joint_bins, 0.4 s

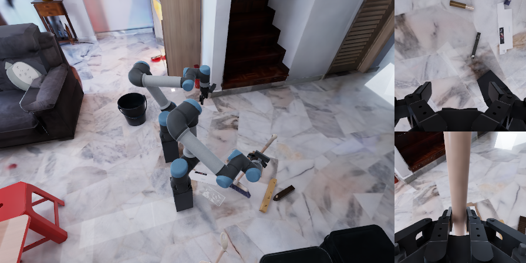R joints -233 -93 117 -94 -32 -99, 505 -356 588, 57 65 -50, 65 -73 -22, 18. L joints -203 -116 115 -89 -89 17, 334 256 624, 0 1 -100, -65 -76 -1, 85. Camera -94 -995 1653, 19 66 -73, 96 -28 0

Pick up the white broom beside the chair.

137 134 124 117 129 138 1 128 128 128 128 128 128 255
